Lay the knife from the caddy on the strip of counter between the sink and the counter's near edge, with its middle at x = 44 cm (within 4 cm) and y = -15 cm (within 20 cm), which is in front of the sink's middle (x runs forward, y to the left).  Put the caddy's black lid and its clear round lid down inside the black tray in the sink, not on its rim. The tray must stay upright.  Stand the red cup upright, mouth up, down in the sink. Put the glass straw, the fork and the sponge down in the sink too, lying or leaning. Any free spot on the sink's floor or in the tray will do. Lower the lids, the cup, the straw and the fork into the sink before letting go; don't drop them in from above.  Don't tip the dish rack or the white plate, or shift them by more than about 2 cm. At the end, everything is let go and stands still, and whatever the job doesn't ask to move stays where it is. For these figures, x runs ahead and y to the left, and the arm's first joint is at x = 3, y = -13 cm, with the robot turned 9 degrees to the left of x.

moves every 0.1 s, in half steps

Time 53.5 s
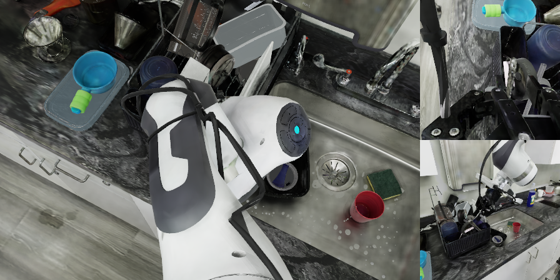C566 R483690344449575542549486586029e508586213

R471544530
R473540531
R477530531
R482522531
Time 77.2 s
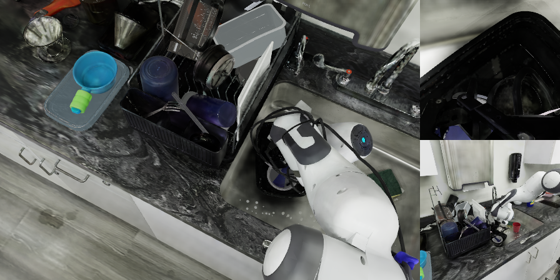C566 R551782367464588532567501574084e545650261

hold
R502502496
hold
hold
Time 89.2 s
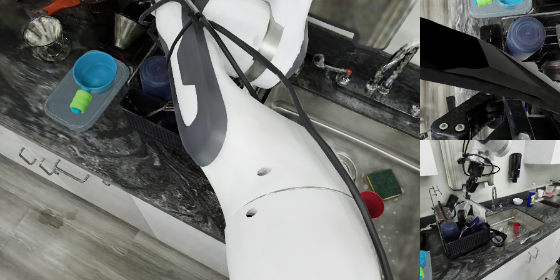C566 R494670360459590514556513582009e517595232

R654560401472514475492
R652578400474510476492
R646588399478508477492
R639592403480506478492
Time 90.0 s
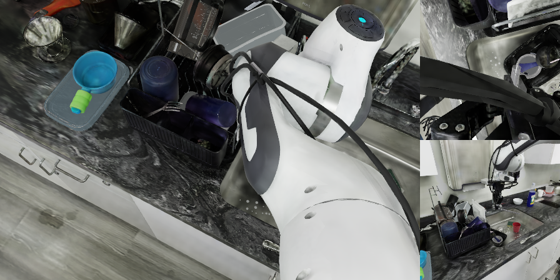C566 R536701339482598500569512571009e522595230

R620624436488500480492
R616630440489498481492
R611636445489498481492
R608638447489500483492
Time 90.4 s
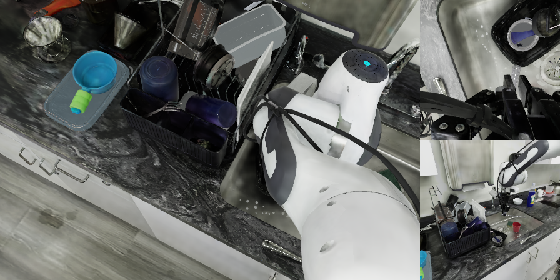C566 R554721331493600495571508570009e527599234

R603642452487502482492
R599646456487502482492
R591652463488502480492
R583658468488502480492
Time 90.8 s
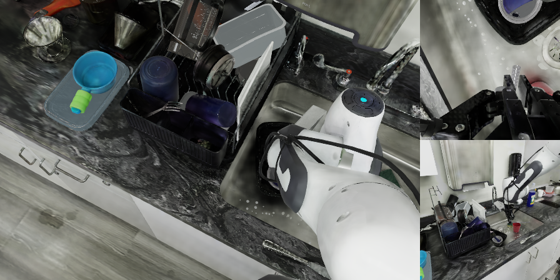C566 R568744325503599490572505569009e532607243

R573660476488504480492
R566662484489504481492
R556652495490504484492
R549642500492502485492
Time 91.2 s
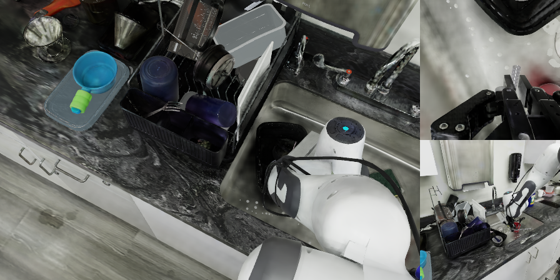C566 R575769320511598486573501568009e535620253

R538614504493502487492
R532590507494500490492
R527560509496500495492
R525538508
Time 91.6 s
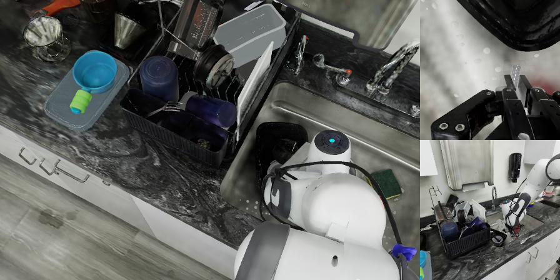C566 R576783321514598485574500568009e535632260

R524520506
R521508502
R518502500
R516498499
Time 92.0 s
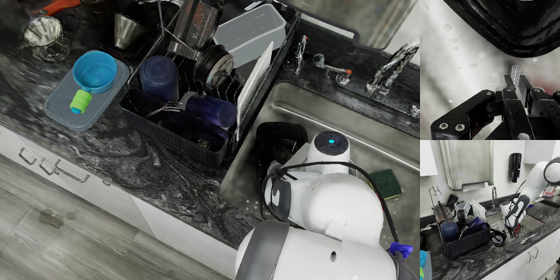C566 R577786321514598485573500568009e536634261

R517498497496502498522
R515498497496502498522
R513498496496500498521
R509500496496500500512
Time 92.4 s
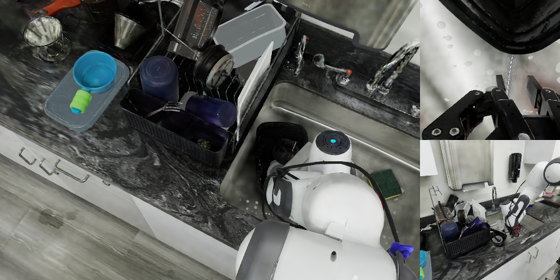C566 R579785322515598485574499568029e536634261

R505500496
R501500494
R500498496
hold
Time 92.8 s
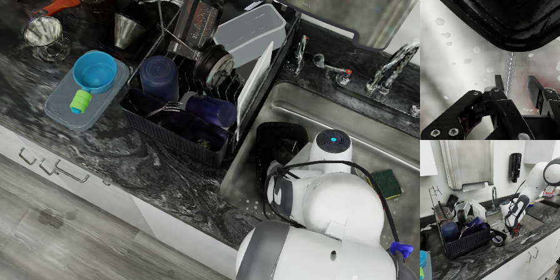C566 R579785321515597484574500568031e536635261

hold
hold
hold
hold
R496500500
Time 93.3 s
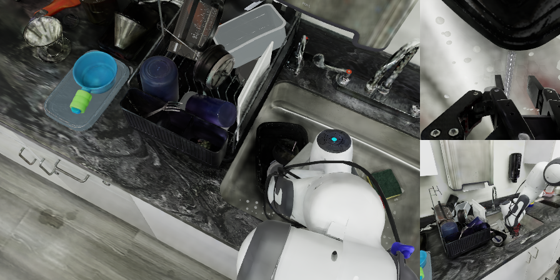C566 R579785321515597483574500567031e536635261

R497498501
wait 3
R500494500
R500488500
R495466497
R490444497
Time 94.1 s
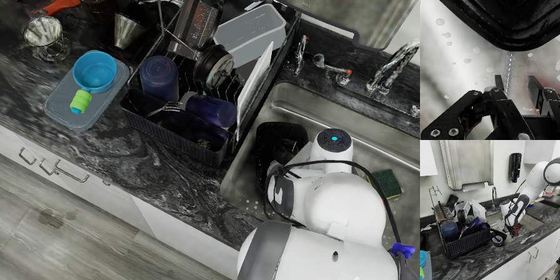C566 R579784322515598484574500567031e536634260

R472406493
R456376484502498501500
R432348474501496503500
R414332465
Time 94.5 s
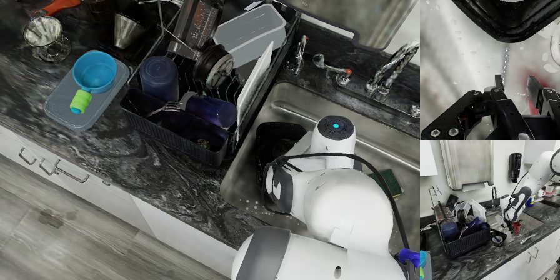C566 R575770324515598485573500568031e533623256

R401326461500494504500
R393326459500496504500
R386332460502496505513
R383340461504496506513
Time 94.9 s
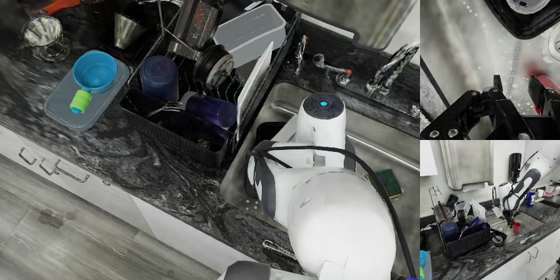C566 R562745322515598485570500571038e525606244

R378348467504496506510
R375352472504496506500
R370360483503496508500
R366366490504494509500
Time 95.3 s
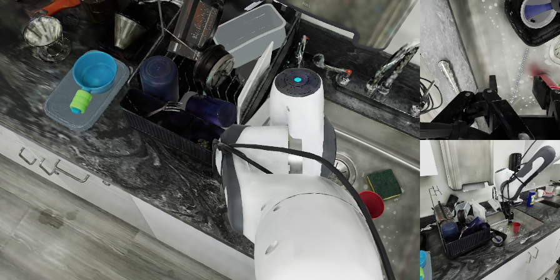C566 R545723322514598486566501575044e517595232

R361378503504492509500
R359386513504490509500
R355402529502486510500
R353412546502484510500
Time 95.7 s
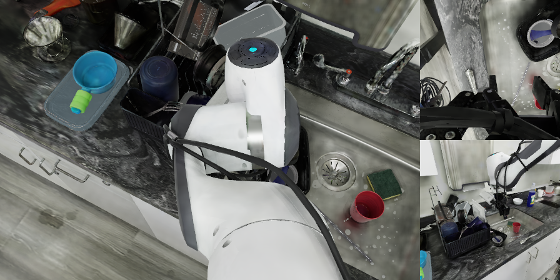C566 R525705325513599489560502580044e511590224

R351430568501482512500
R352446584501478512500
R355470603500476513500
R358492620498472513500
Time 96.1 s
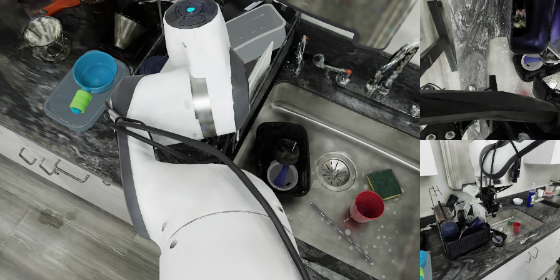C566 R505694335512599492549501587044e507592227

R367518634497468514500
R373534644495466513500
R393544639495468511500
R409548631495470509500
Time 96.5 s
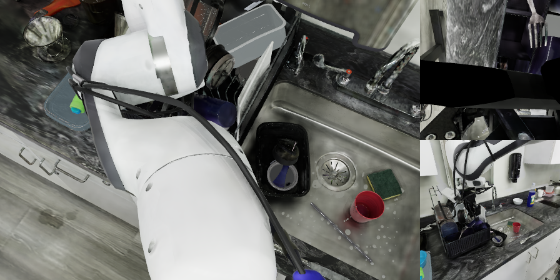C566 R487696352509599492535504594044e504601242

R436540604497478505500
R453532579497484505500
R470520550498490504500
R479510532499492502500
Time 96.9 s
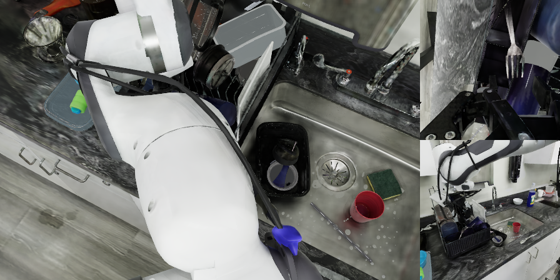C566 R482700361507599492528506596044e502611252

R486506520
R485506512
R484508510
R485510508
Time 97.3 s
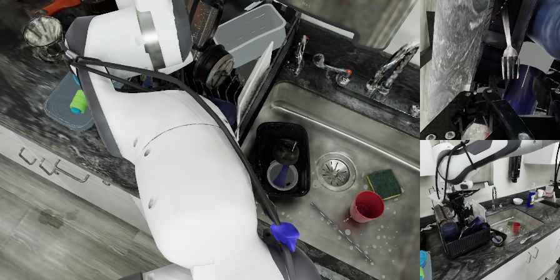C566 R481700363507599492527506596044e502612253

R487510507
R493508505
R500504504
hold
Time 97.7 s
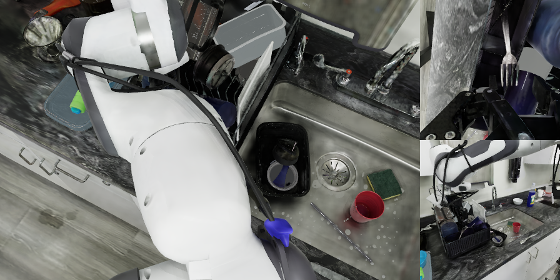C566 R480701364507599492526506596044e501613254

R503498499
R501496498
R499498497
R497498496
R497498496
R497498496
R500498496
R500498496
R500502496
R500506496
R500518496
R500530496499498502500
